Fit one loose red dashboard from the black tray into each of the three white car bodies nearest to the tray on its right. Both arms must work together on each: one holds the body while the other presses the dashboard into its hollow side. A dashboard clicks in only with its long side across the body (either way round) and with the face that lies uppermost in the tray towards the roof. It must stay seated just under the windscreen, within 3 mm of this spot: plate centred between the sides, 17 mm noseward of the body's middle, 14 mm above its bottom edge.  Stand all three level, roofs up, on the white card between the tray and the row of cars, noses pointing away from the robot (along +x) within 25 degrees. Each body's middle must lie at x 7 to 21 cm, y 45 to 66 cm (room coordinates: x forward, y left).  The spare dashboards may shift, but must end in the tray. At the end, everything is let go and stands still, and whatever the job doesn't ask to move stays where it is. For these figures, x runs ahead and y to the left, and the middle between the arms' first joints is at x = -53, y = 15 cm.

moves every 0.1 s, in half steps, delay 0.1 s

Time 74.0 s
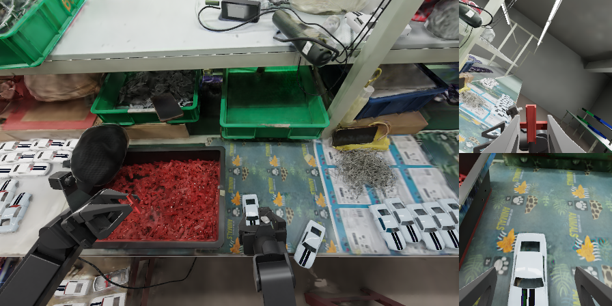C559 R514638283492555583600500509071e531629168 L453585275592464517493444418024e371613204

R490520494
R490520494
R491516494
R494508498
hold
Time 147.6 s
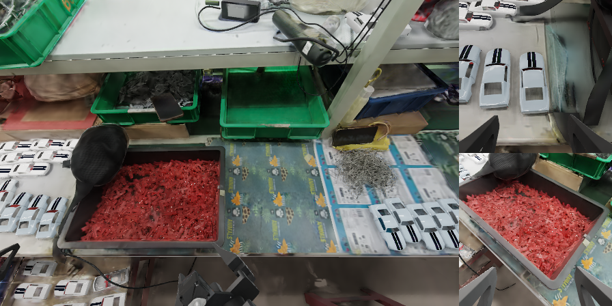C559 R482598253446551566575494566071e550611166 L349633262500558582600499500062e312616156

L499488502
L502492501
L502492501
L502492501
L502496501
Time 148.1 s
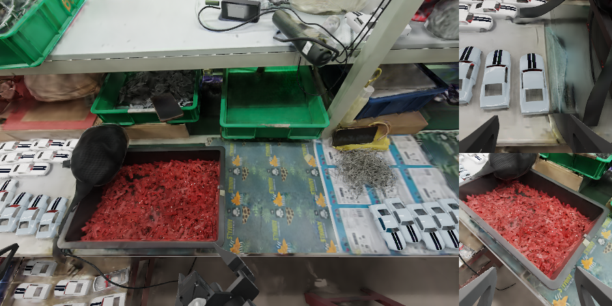C559 R482598253446551566575494566071e550611166 L349632262500557582600499500062e312616156

hold
hold
hold
hold
hold
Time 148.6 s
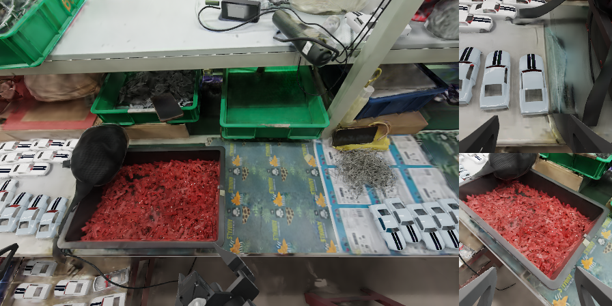C559 R482598253446551566575494566071e550611166 L349632262500557582600499500062e312616156

hold
hold
hold
hold
hold
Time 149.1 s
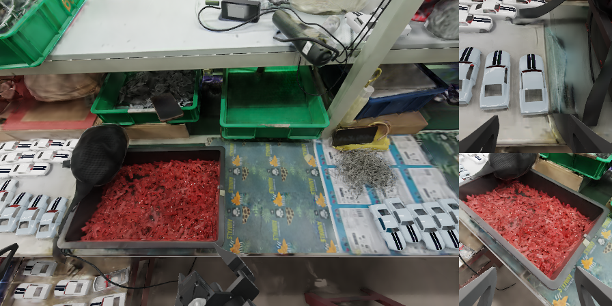C559 R482598253446551566575494566071e550611166 L349632262500557582600499500062e312616156

hold
hold
hold
hold
hold
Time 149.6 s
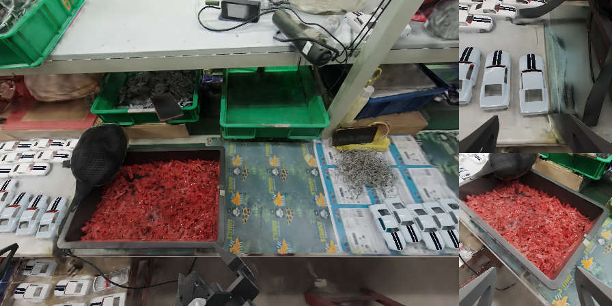C559 R482598253446551566575494566071e550611166 L349632262500557582600499500062e312616156

done
